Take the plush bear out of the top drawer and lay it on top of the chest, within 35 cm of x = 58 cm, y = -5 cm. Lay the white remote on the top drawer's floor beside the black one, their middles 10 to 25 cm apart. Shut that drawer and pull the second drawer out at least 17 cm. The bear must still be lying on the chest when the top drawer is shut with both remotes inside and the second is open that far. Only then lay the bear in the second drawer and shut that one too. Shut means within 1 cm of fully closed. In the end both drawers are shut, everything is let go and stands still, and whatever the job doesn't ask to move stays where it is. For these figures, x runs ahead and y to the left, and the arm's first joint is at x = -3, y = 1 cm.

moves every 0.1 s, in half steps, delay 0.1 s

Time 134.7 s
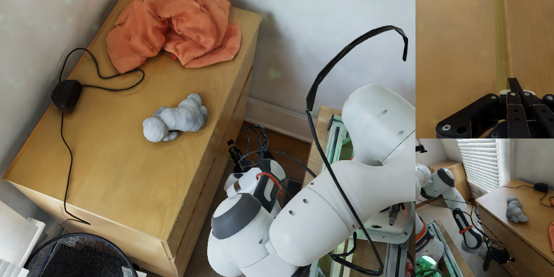C562 R520811415468529590541590485000e526691298

R509504511
R505500506e483494525
R504498501e488492518
R507496500
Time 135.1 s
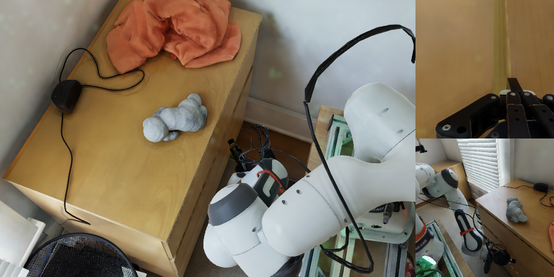C562 R520813416466528590540591487000e524692302

R507494500
R507494500
R506494499
R504494498
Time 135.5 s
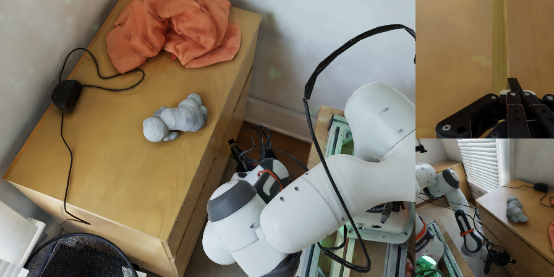C562 R521813416465528589539591487000e523692304

R502492497
R501492498
R501492498
R503494499
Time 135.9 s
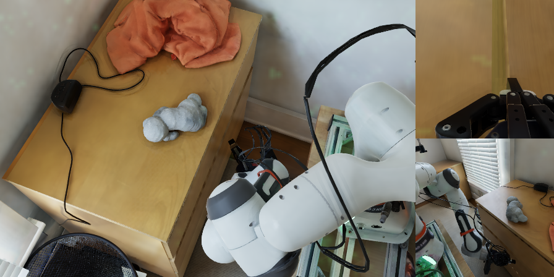C562 R521813416465528590538591486000e523692304

R503496499
hold
hold
hold
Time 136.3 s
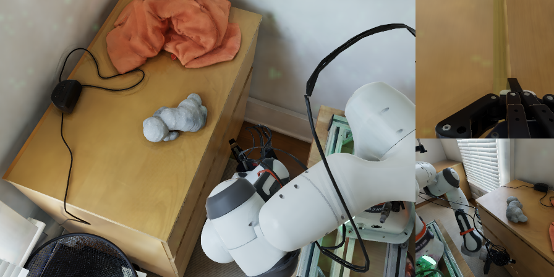C562 R521812416466528590538591486000e522691304

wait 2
R493502503
R485504504501500503500
R472506510502500504500e479494541
R461510515503500507500e472492558
R456516518
R458520522
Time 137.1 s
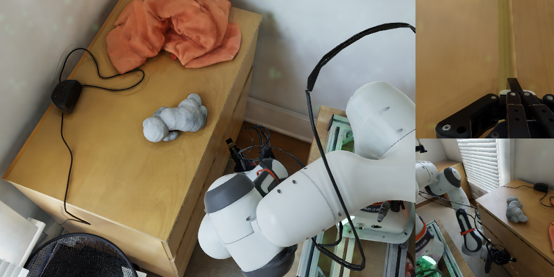C562 R518812416463526589536593488000e521690307

R462520517e474492567
R465518512e477492562
R472522510
R470524511
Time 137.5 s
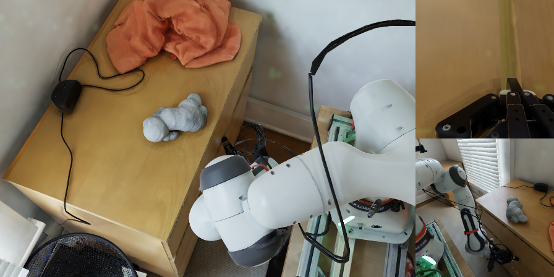C562 R514813419465526590535593487000e517688315

R476530507500500493500e489504551
R482536502498498492500e491508552
R494542501498500489500
R497548498496500485500
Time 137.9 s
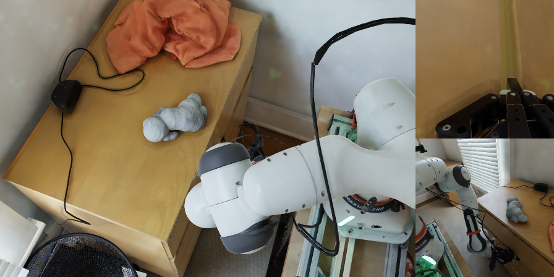C562 R512815420465526590536593488000e515687321

R506548495494502481500e493502553
R516550491491504474500e490496554
R526550486487504467500
R537548482481504460500
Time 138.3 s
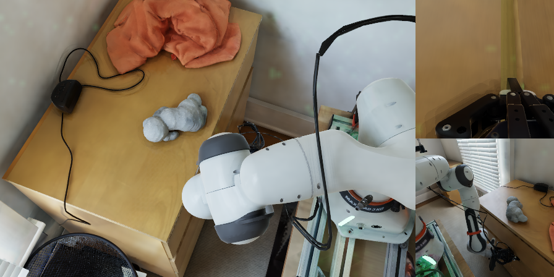C562 R512815420466526590540591489000e514685325

R549548478481506458500
R560548473480510455500e487472547
R569548470479512452500e489472548
R579548467477512453500
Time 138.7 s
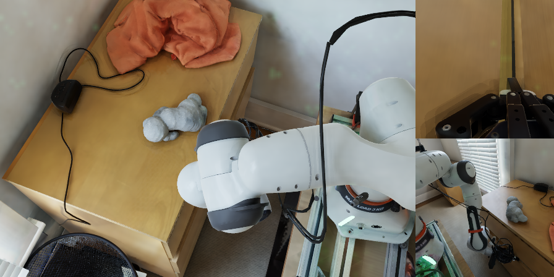C562 R514815419471533590554583487000e512680330

R585546464475512451500
R590546464475510451500
R591546463475508451500e496480538
R591544463474508453500e496482541
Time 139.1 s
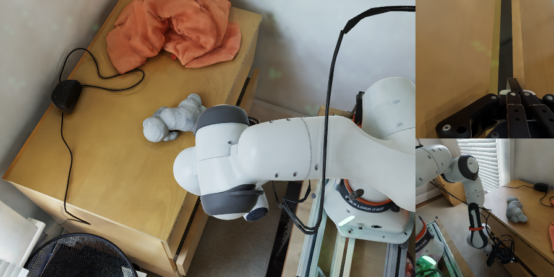C562 R518815417480542589568571482000e510674335

R591542463474508453500
R590542464474510453500
R589540466474508453500
R587538465476508454500
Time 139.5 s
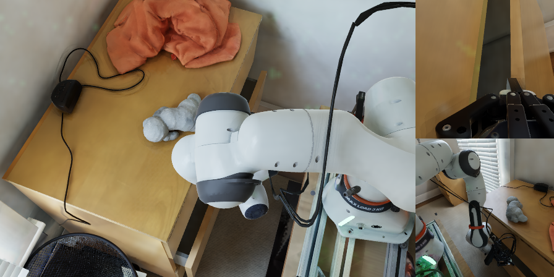C562 R525816415489550586579556477000e509670338

R587538465476508454500
R589536466476510454500e502498536
R593536464476510454500e502502536
R598536463476512454500
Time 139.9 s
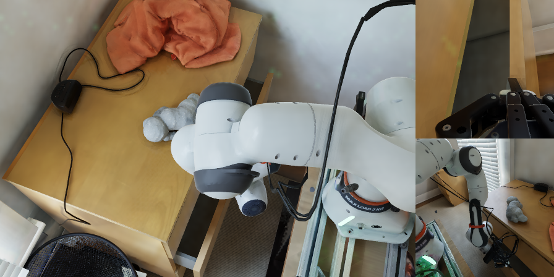C562 R531816413498557582588539475000e509666342

R604536462476512454500
R606536459474512456500
R608536455474510456500
R610536456474510456500
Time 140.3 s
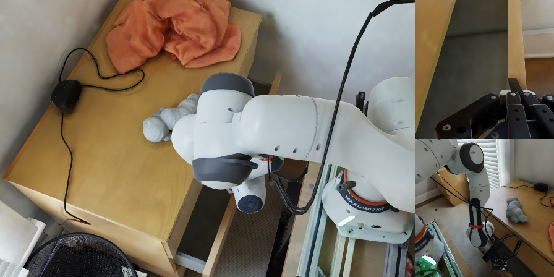C562 R539817410510561578594520472000e509664345

R607536457474510456500
R606536459475510459500
R602536461475510461500
R595536463477510467500e507528536
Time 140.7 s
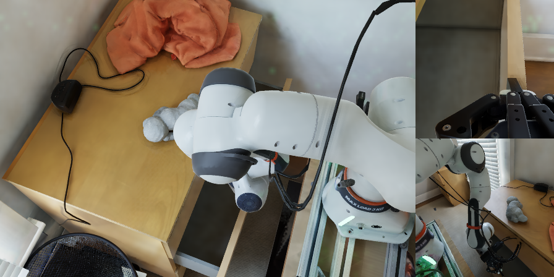C562 R549817407522564574596501471000e509663348

R584534465479510474500e507528536
R575534469481510478500
R566534470484510481500
R558534472486510485500
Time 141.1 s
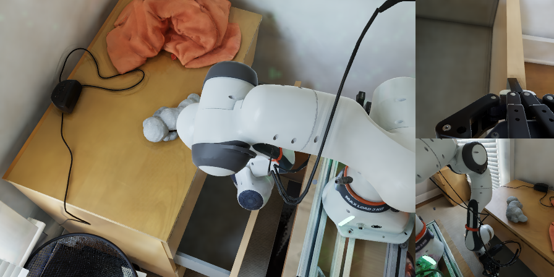C562 R557817404530565570595488470000e510663351

R552532473486510488500
R550532473486508488500
R550532473486508488500
R550532473486508488500
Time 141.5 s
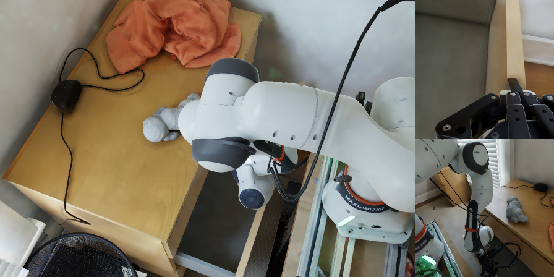C562 R560817403533566568594483470000e510663353

R546532476490510490500
R540532477490510493500
R536532479490508493500
R534532479492508494500
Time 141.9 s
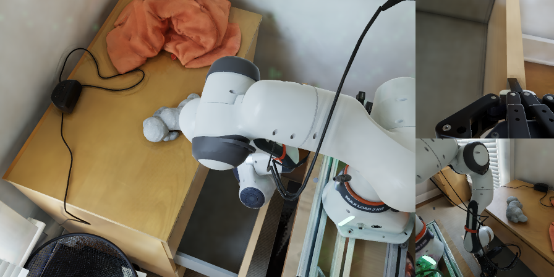C562 R562817403535566566594481470000e510663354

R534532479492508494500
R534532479492508494500
R534532479492508494500
R534532479492508494500
R530516481491508496500
R524500483491508496500
R515468486488508499500
R505436489487508501500
R481400489488516507514
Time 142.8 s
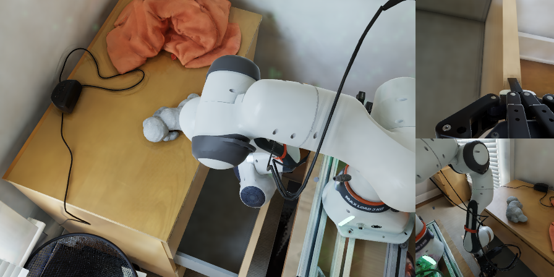C562 R563816402536567565593480469000e511660354

R460374485488526514506
R442358475488534518510
R436350466488538518500
R435348460486540520512
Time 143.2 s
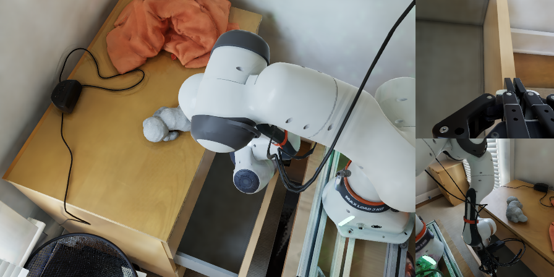C562 R558801401538572558591485460010e513643355

R434348458488542521507e593302513
R432350461487542523512e612308514
R429352461486542524507
R423354467483536525513
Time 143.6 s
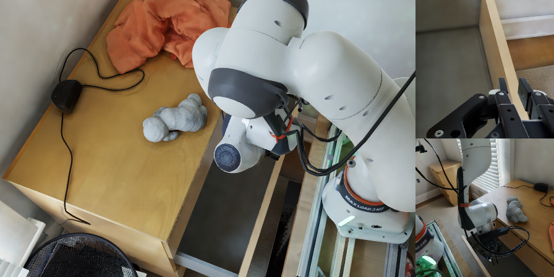C562 R548781398541577548582491443024e524618357

R418356471482530526508
R415356476480524525515
R411358481480522525508
R409362484481520524515
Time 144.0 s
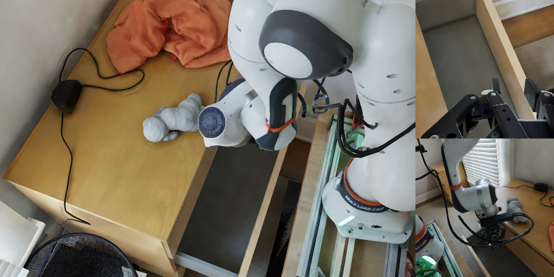C562 R536762395538586535572495431039e543597357

R408368486483518525507
R406370484482518526515
R404372485482518526508
R398374486479518527516
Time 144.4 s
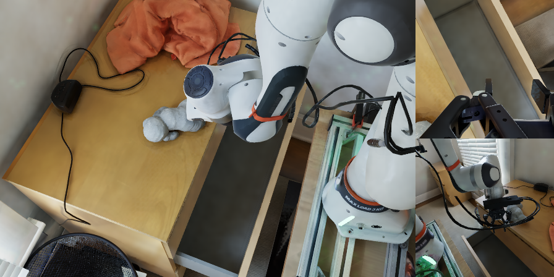C562 R523743394532592523565497424056e561585352

R389376489481518528509
R380402495482518529516
R377428499484520528508
R382454499486520524507
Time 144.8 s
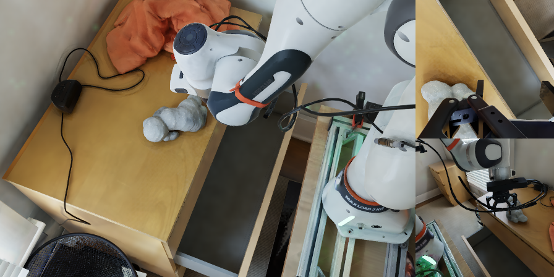C562 R511727393521597512557498418073e572581347

R382478502487520523508
R384494503488518521508
R388506504489516519506
R396514507491514516500
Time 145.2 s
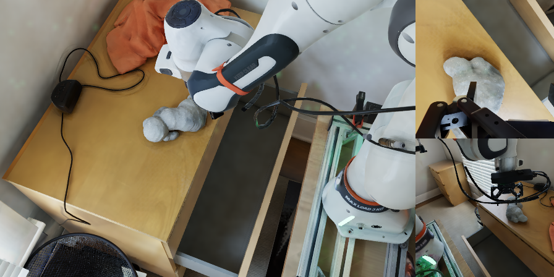C562 R499721394512599505549499413085e572581347

R403518507494512515500
R411518507494510515500
R417518504497508515500
R425516504498506513500
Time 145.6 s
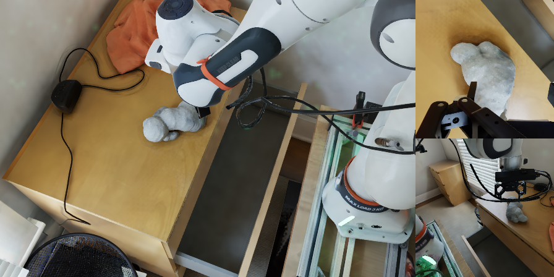C562 R492722394508600502543498410085e568582348

R427514504498506513500
R430512503497506512500
R430512503497506512500
R432512504497506512500
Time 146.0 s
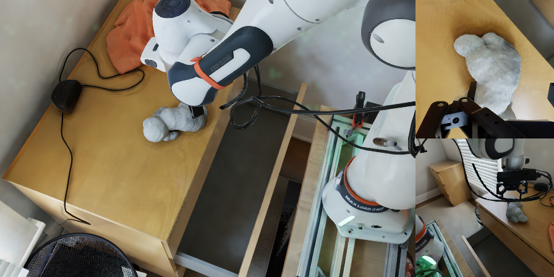C562 R489722395505600501541499409085e566583349

R437514503498504511500
R444514503499502509500
R450512502499500509500
R450512502499500509500
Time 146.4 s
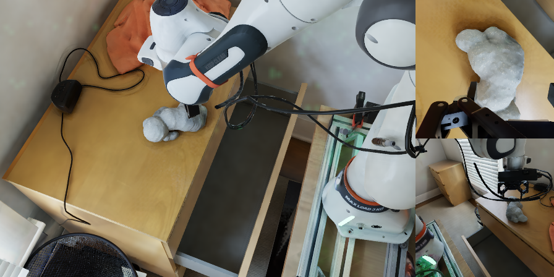C562 R487722395504600500539498408085e565583350

R453510502499500509500
R453510502500500510500
R460510502500500507500
R473510501
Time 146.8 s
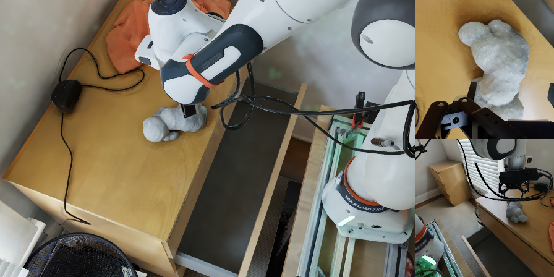C562 R483723395501600500539499408085e563584350

R484506499
R494502501
hold
R504496501
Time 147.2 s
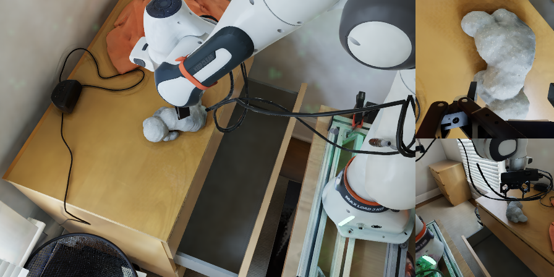C562 R480724395500600500539500408085e561585351

R504496501
R504496501
R506496499
R506496499
R504496498
R504496498
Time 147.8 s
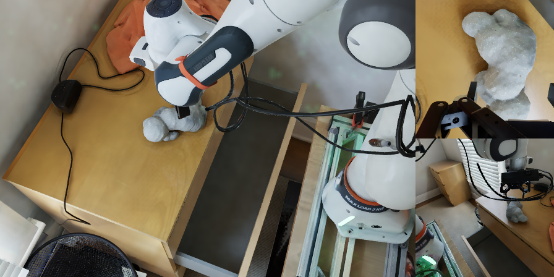C562 R480724395500600500539500408085e561585351

R504496498
R504496498
R504496498
R505496496
R507498497
R507500497
R506500499
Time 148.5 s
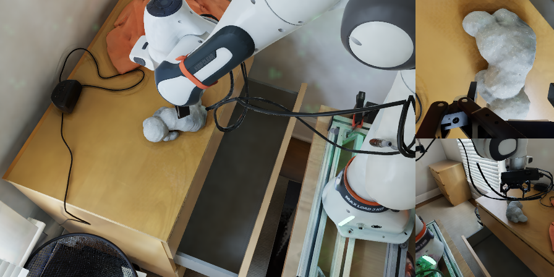C562 R480724395499600500539500408085e561585351

R504500498
hold
hold
hold
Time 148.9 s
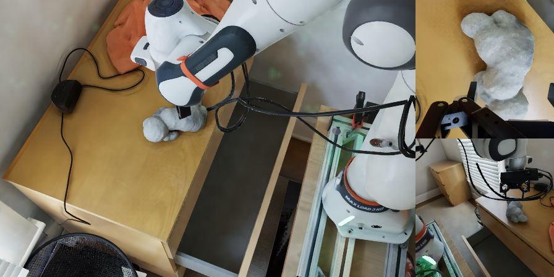C562 R481724395500600500539500408085e561584351

hold
R500518500500504500500
R501534498500506500500
R500556500500508500500
R497574501500510500500
R493566503500510500500
R491568503501508498500
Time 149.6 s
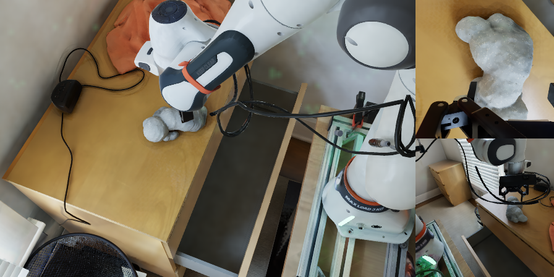C562 R482728394500600499538499408085e559585352

R488562504502508501500
R485554504502506501500
R485552504502506501500
R484546501500506500500
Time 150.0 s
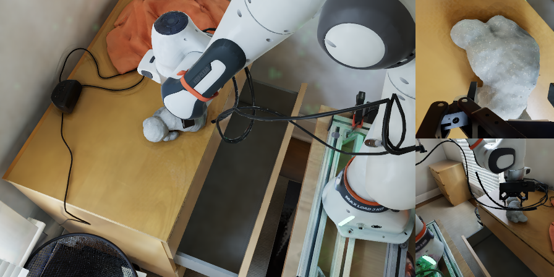C562 R483735395500600500537500407085e555588353

R484542501500506500500
R482538502
R482536502
R482538502
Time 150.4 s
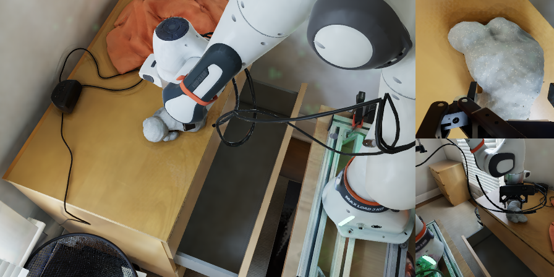C562 R483739395500600500537500407085e552589354

R483542500
R484540499
R484536499
R481528499
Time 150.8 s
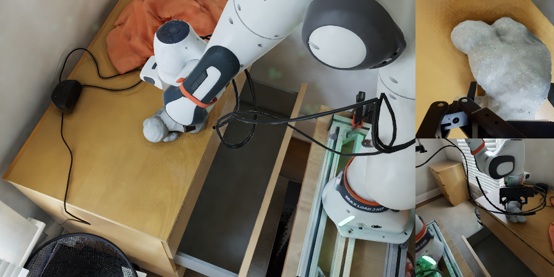C562 R484741395501600500537500407085e551590355

R477522501
R480516501
R486512503499504502460
R492506504499502502460
